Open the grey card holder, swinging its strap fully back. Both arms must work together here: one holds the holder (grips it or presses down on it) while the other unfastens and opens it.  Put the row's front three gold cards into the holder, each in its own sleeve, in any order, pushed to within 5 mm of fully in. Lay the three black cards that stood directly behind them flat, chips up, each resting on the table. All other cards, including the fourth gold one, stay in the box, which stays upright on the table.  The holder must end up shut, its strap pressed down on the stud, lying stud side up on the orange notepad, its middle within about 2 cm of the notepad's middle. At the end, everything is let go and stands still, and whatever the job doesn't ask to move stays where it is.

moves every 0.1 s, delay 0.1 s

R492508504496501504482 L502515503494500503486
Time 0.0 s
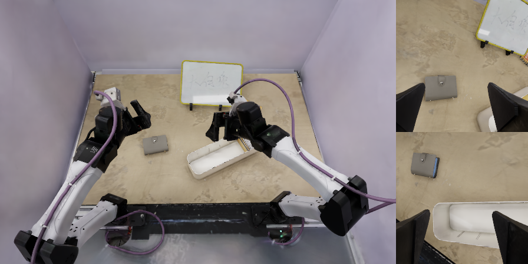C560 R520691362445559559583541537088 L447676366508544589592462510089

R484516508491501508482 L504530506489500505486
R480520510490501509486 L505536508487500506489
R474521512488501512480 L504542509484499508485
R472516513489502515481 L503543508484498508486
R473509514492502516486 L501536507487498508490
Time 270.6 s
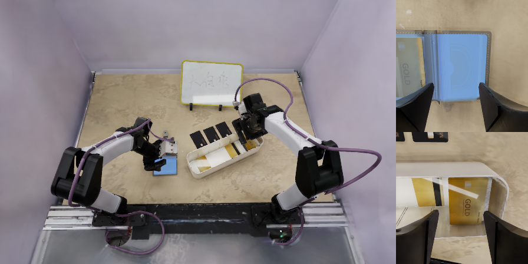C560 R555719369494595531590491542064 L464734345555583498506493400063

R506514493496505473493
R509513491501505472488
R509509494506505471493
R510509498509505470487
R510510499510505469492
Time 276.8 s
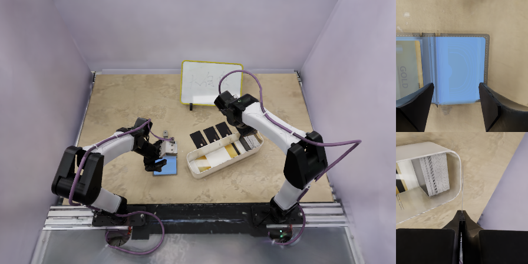C560 R559702369543581540575443534001 L465734345557582496506492401063

hold
hold
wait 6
L500498500
L500496500
L500499501
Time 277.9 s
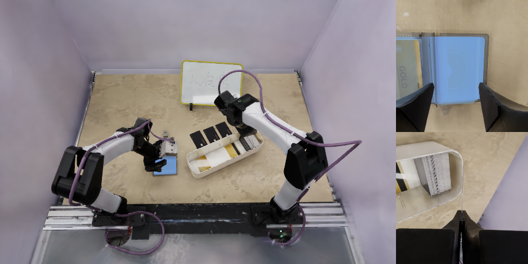C560 R559702369543581539575444535001 L465734344557582496506491401063

L500502501
L500502503
L500502503
L501501503
L501501504
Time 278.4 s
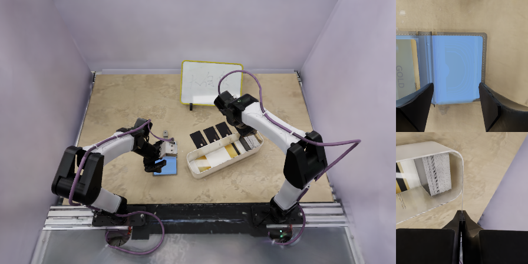C560 R559703369543581539575444535001 L464735344557582495506490401063

L501501504
L501501504
L501501503
hold
hold
hold
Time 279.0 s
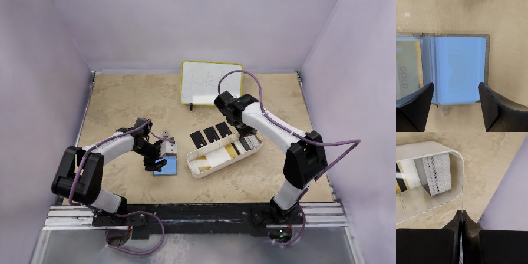C560 R559703369543581539575444535001 L465735345557582497506492401063

hold
hold
hold
hold
R489492494502496498500 L499500498500500501490
R478484487504491497500 L499500497500500501490
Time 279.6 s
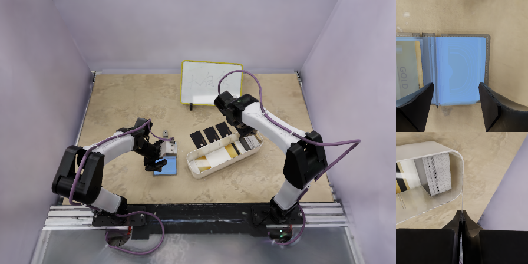C560 R558703369543581539575444535001 L465735345557582497506492401062

R469477482506487496500 L499500496500500500493
R465477477507486496500 L499499497500500500492
R467479476508488496500 L499498499500500500493
R469480475509489496500 L500497500501500500494
R480482482508494498500 L500497500
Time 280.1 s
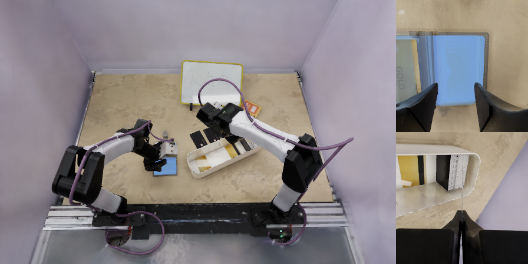C560 R543699361537577552563438548001 L464736344557582496506491401051

R479485482508494498500 L500497500501500500492
R478487482508494497500 L500497500501500500492
R471489478509491496500 L500497500501500500492
R476492482507492496500 L500497500
R477496483506493496500 L500497500
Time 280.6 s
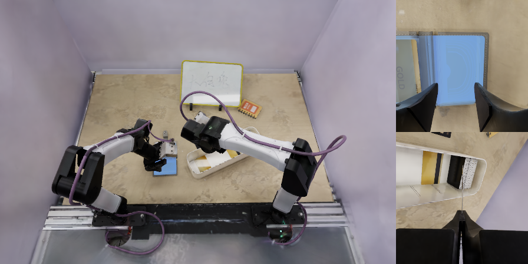C560 R531696354530573562556434551001 L464736344557582496506491401050

R477497484507493495500 L500498500
R469496481508490495500
R475496484507492496500
R475497484507492496500 L499499500496500500490
R476498486508492496500 L500498500492500500490
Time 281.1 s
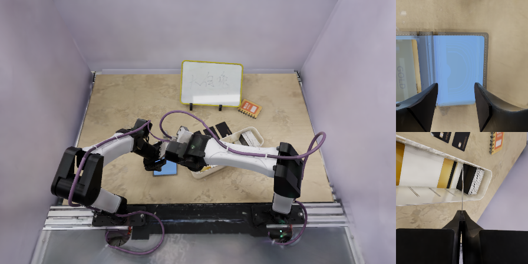C560 R519697346523568569546430554001 L464735344557582496506492401050

R469498483509490495500 L500497501488500500490
R475499485507491496500 L502497503490500499490
R474500485507491496500 L502497503487500498490
R474500486508491497500 L501496503486500497490
R466501484509489497500 L502495504482500497490
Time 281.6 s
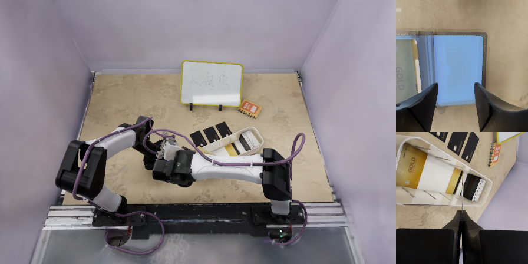C560 R507699340516563576535424555001 L464734344555582486507479402050

R472501486508491497500 L502496503486500496490
R471503486508490497500 L501496502486501496490
R470504488509490498500 L501496501485501496490
R464505486509487497500 L502495503483501496490
R470504488508489498500 L502496502486500496490
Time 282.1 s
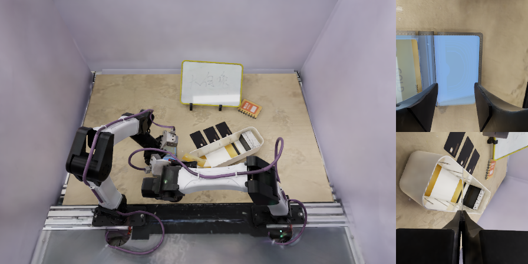C560 R495703333507557582524420554001 L464733345556578472507462408050

R469507488508489497500 L501497501486500496490
R469508489508489498500 L501496501486500496490
R463512487509487498500 L502496503484500496490
R470509489508489498500 L502497502487500496490
R471513490508488498500 L501497502487500496490
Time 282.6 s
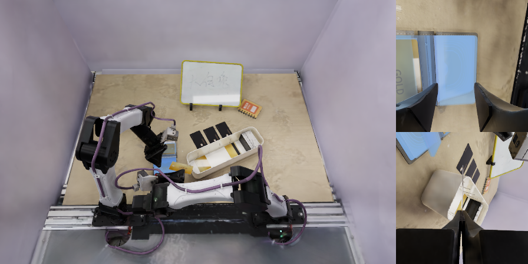C560 R484710326497552585512416552001 L464732346556573460507448415050

R470516492508488499500 L501498502487499496490
R468520493509487499500 L501497503486499496490
R475520493508489498500 L501498502488499496490
R484524496508490496500 L501499502492499496490
R490522499507491496500 L501499502495499496490
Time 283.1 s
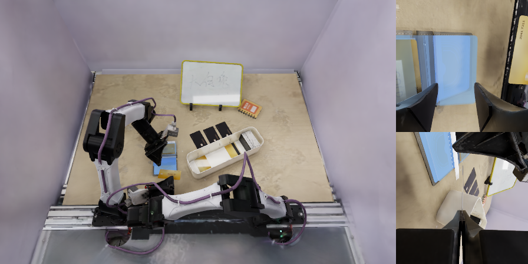C560 R474718323485548587504413549001 L464731347557567452506438421050

R493519501507492497500 L501499502497499496490
R493517501506493498500 L501499502497499496490
R494514500506494499500 L501499502497499496490
R495512500505495499500 L502499501497499497490
R497511499505495499500 L502500501498499498490
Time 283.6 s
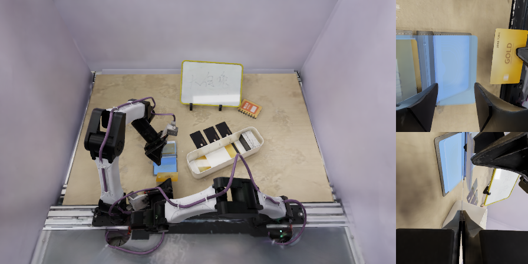C560 R472724324480545587499411546001 L464731347558565451506437423050

R497511499504496499500
R499511499504496499500
R499510499504497499500
R501508499504498499500
R501505499504499499500
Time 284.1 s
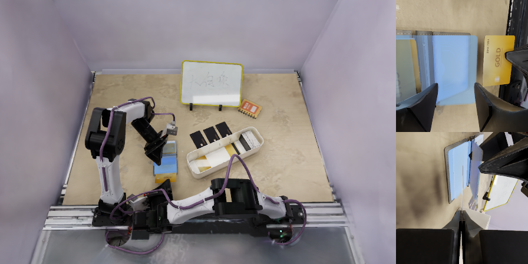C560 R470728324476544587496410544001 L464731347559564450505436424050

R503503499503499499500
R504502499503499499500
R505502499503500499500
R505502499
R504500499
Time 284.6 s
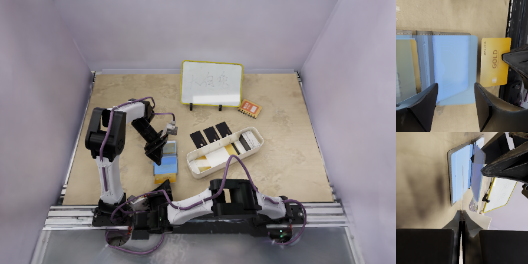C560 R470728324475542587495410543001 L465731347559563450505436424050

R503500499
R502501500
hold
hold
hold
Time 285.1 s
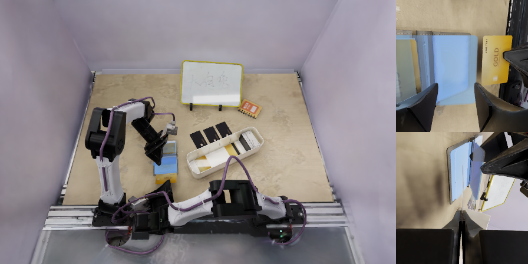C560 R471728323475541588495409541001 L465731347559563450505436424050

hold
R500504509
R500506517
R500507526
R498505532
R496502532
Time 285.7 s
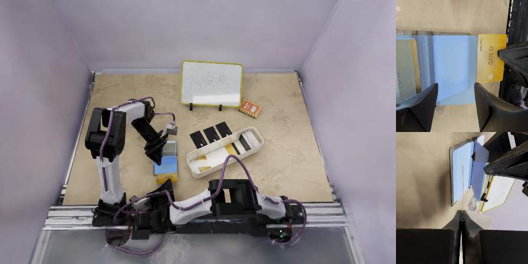C560 R472731328476540588494408540001 L465731347559563451505436424050

R494500526
R492499515497497501500 L500499499501501500514
R492500508496497501500 L500499499501500500507
R492500503496496501500 L498493500501500500507
R494500502496497501500 L496487498
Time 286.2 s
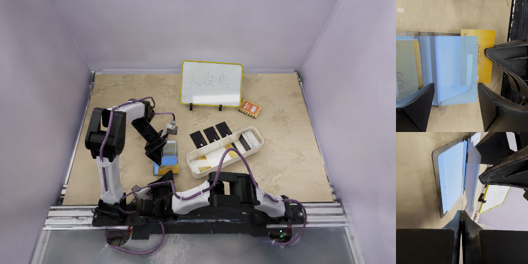C560 R472731335477539589495408539001 L465732348560564452505437422058

R495500502496497501500 L489479498
R495500502496498501500 L483473499
R495498503496498501500 L468473498
R495496502497498501500 L456475496
R496494501498498501500 L462481492498503501500
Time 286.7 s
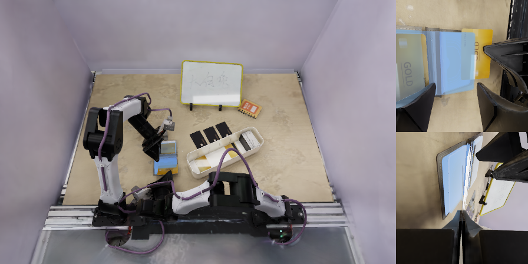C560 R471732334476540588494409540001 L461728351562563454506437422058

R496490503 L470484498506505503486
R497487505 L480487506513506504486
R497483509 L485488516520506505472
R497479512499500503500 L487489524526505505482
R497476515499500504500 L490494530529504505469
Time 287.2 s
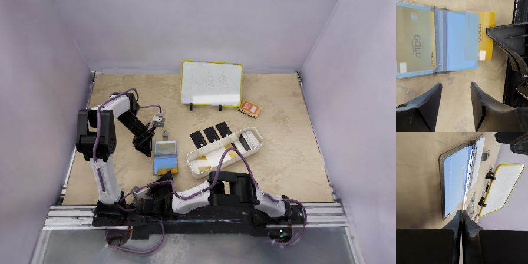C560 R471732335476541588491409540001 L454725355563567461507445416034

R496473518499500505500 L492498532529503505481
R495473520499500505500 L495503531529503506477
R495476522499499504500 L498506529528502506491
R495480524499499504500 L501507530528502506500
R495483524499499504500 L503506530527501506500
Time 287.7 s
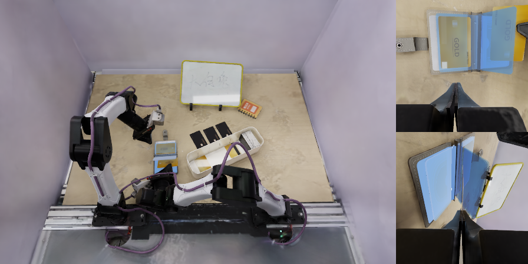C560 R471728342477542588492409541001 L453725366561578485506476403000

R495484519499499504500 L502504525522500506500
R495486517499498504500 L499502516515499506500
R494488515500498504500 L496500510509498505500
R494489514500498504500 L494498504505498505500
R494489511500499505500 L494498499503498505500
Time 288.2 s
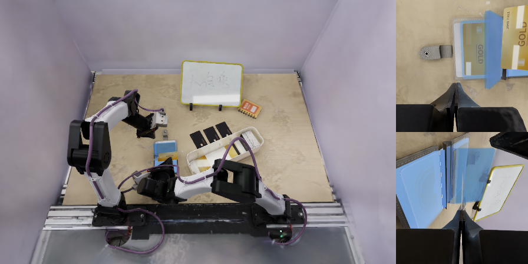C560 R471728349477542588491409541001 L456727374560580500505496400000

R495492508499499504500 L494498497502499505500
R495496504499499504500 L494499496501499505500
R496498503499499503500 L495498496501499504500
R496498500498499503500 L496499497
R497499497496499503500 L497501497
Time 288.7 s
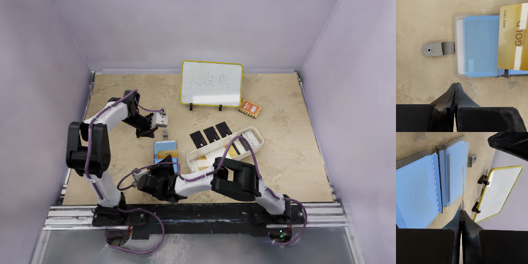C560 R470727350476542588493409541001 L455727373557582502506498400000

R498500495496499502500
R498500496496499502500
R499498497497500502500
R499497499497500502500
R499497499498500502500
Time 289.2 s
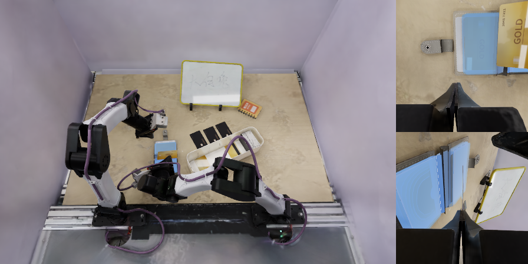C560 R470728350476544587493410543001 L454727373556583502507498400000

R499496500498500502500
R499496500498500502500
R499496500
R498495500
R498493500
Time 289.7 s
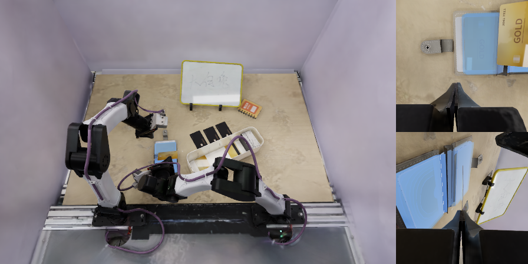C560 R470729349476545586492411545001 L454727373556583502507498400000

R498492500
R497492501
R497492501
R497495501
R498497500
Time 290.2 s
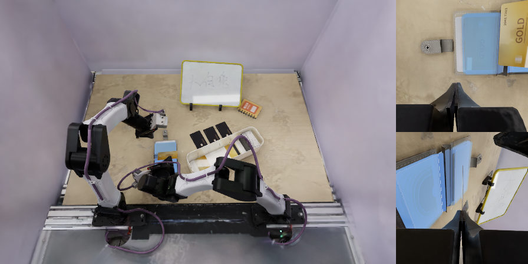C560 R470728349475546586493411545001 L454727373556583502507498400000

R498498500
R498498501
R498499501
hold
hold
hold
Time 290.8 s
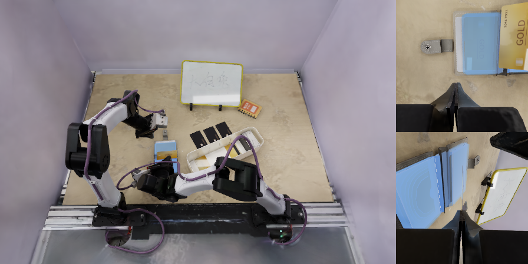C560 R470727349475545586494411545001 L454727373556583503507498400000

hold
R497501502 L513506501
R493501503 L523510501499499499500
R493501503 L523511501
R496506502 L523512503500498500500
R501515500500500496500 L519512505500496500500
R503519500499500495500 L517511507501496500500
R503520500499500495500 L515511507500496501500
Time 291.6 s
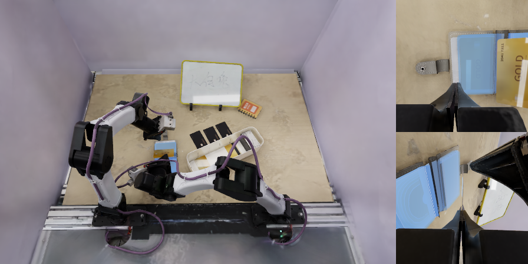C560 R467724350473544586498411545001 L463730372557582502506498400000

R503520500499500495500 L510509506501497501500
R503520500499500495500 L505510506501497502500
R503520500499500495500 L501511506501497502500
R503520500499500495500 L501512506501498502500
R503518500500500496500 L500512506501498502500
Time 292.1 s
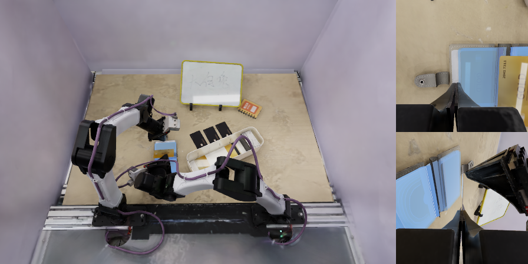C560 R467725350473544586497411545001 L466732373558581502508497400000

R503512500 L499512505
R501504500 L499512505
L499511504
L498509504
L498506504
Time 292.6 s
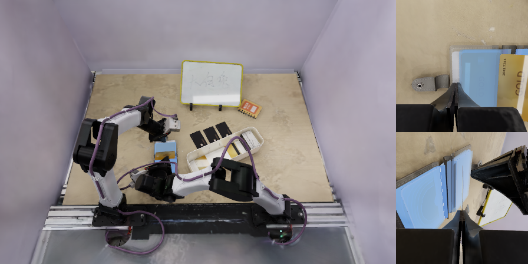C560 R467729350475545586494411545001 L467735373558581503508497400000

L498504505
L498504504
R503500500 L498504504
R503500500 L498504504
R503501500 L498503503
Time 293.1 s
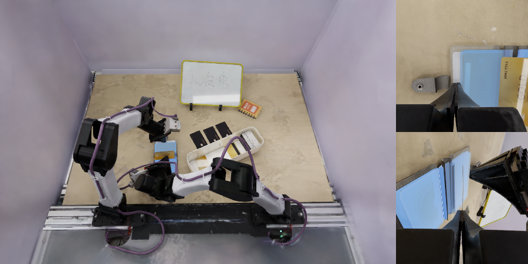C560 R467729350474545586495411545001 L467736373558582503509498400000

R502500500 L499501502
hold
hold
hold
hold
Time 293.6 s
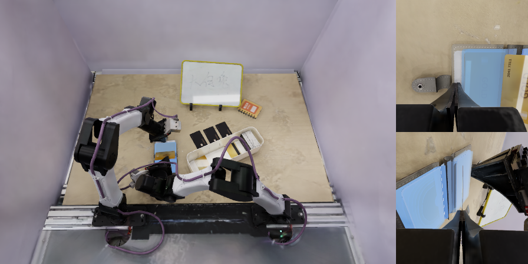C560 R467730350474545586495411545001 L466737374556583504509498400000

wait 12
R501499500
R502500501500501500500
R502502501
R501504501
R501506501
R501509501
R501511501
R501512501
R500511501
R500511501
